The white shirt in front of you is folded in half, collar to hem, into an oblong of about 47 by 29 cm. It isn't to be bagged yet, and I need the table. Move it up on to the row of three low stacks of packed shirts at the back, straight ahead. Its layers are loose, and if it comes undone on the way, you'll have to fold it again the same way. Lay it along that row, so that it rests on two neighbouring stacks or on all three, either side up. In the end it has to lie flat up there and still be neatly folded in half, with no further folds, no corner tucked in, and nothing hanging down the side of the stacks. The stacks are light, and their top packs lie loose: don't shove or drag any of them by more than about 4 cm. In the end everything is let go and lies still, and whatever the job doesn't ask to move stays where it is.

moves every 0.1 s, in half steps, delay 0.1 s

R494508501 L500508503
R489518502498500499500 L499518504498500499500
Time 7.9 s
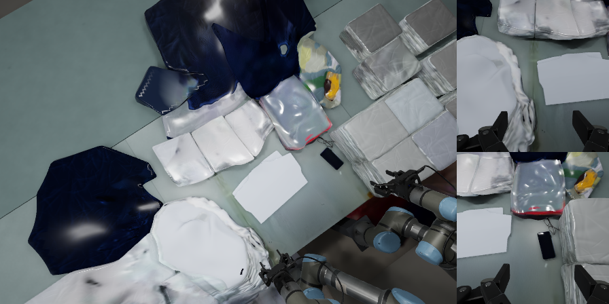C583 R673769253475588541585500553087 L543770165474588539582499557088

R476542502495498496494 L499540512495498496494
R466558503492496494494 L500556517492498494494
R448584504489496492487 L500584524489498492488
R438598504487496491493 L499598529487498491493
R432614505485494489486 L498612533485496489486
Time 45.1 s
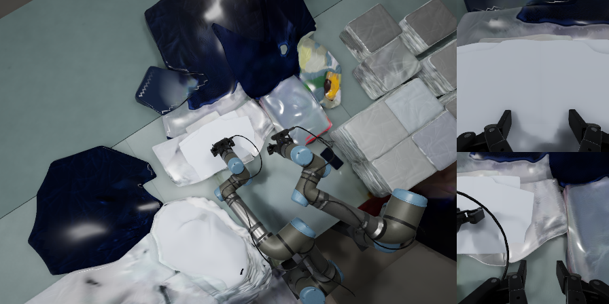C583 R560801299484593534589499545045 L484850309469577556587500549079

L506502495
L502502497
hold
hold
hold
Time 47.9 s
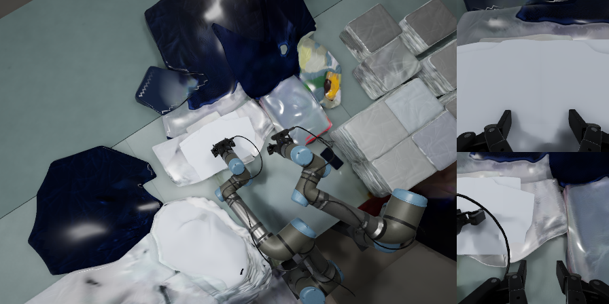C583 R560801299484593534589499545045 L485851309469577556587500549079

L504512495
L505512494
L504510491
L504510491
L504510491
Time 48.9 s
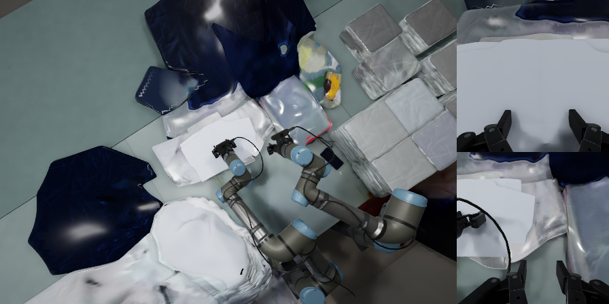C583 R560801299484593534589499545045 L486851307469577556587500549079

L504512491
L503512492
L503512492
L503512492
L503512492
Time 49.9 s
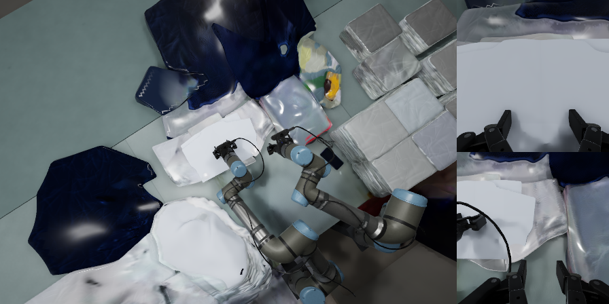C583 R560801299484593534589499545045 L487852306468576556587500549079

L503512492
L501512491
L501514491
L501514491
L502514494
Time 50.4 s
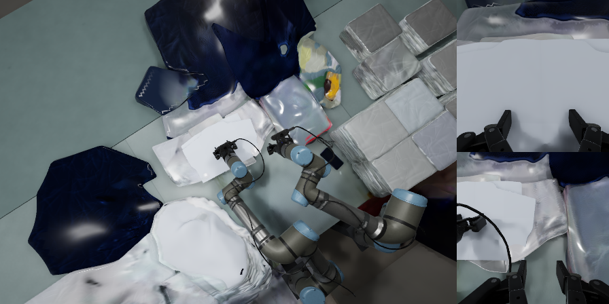C583 R560801299484593534589499545045 L488852305468576556587500549079

L502514494
L502512494
L501512496
L501514496
L501514496
L501514496
L501514496
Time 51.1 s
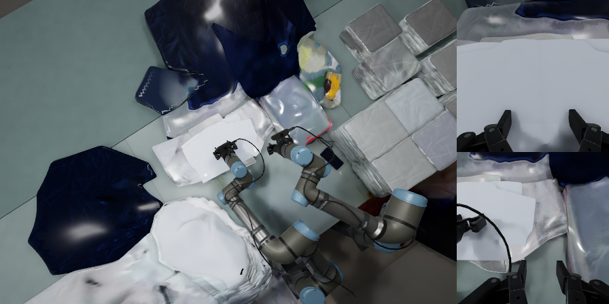C583 R560801299484593534589499545045 L488852305469576556587500549079

L501514496
L501514496
L501516496
L501516496
L501508496
L501500496
L499482494
L499462494
L496440482498500499500
L491426469496500499500
L485420439491500496500
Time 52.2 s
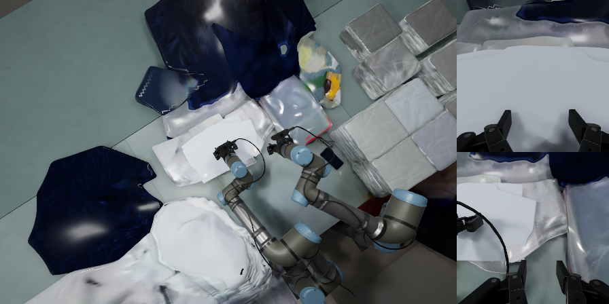C583 R560801299484593534589499545045 L488846303470578555587499549079

L480418422487500493500
L475414405486500492500
L476414404486500492500
L477416402486500492500
L477416402486500492500
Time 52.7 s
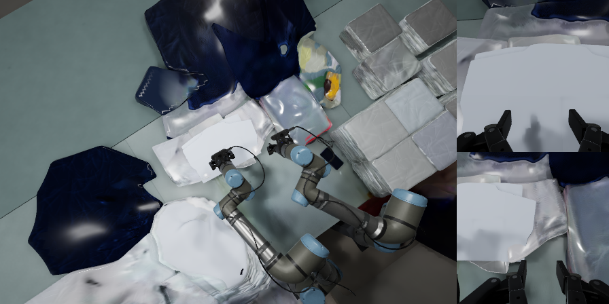C583 R560801299484593534589499545045 L484828285474585546587500549079

L476414404485500494500
L476414404485500494500
L477414409486500492500
L477418409486500492500
L482436433489500495500
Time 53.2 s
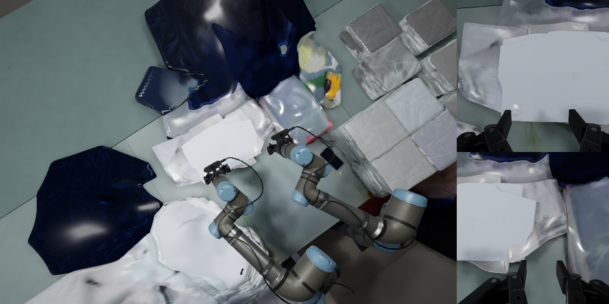C583 R560801299484593534589499545045 L479811263480591536587500549079

L486452451494500498500
L494476478
L495486489
L498494499
L498494499
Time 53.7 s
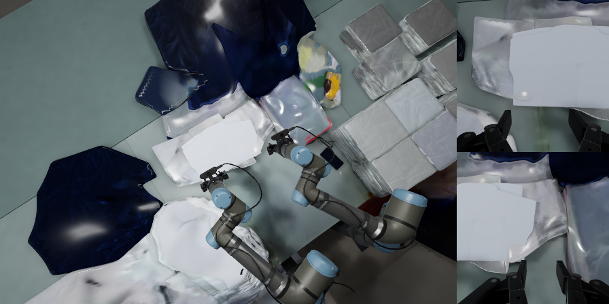C583 R560801299484593534589499545045 L477804255482593532587500549079

L498494499
L498496499
L498496499
hold
hold
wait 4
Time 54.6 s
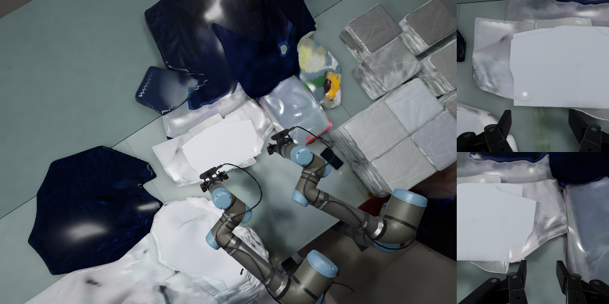C583 R560801299484593534589499545045 L477804255482593532587500549079

hold
hold
hold
hold
hold
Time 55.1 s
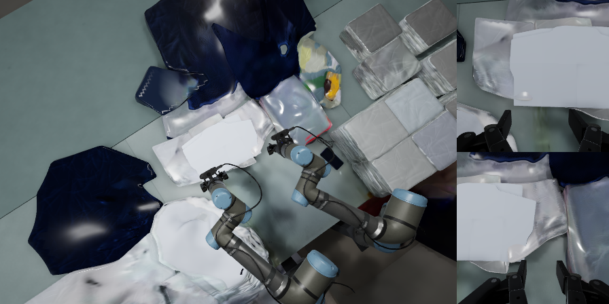C583 R560801299484593534589499545045 L477804255482593532587500549079

hold
hold
hold
hold
hold
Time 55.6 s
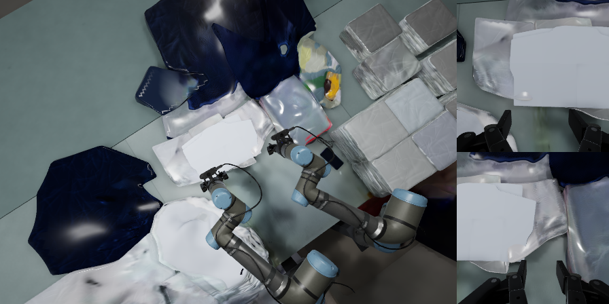C583 R560801299484593534589499545045 L477804255482593532587500549079

done
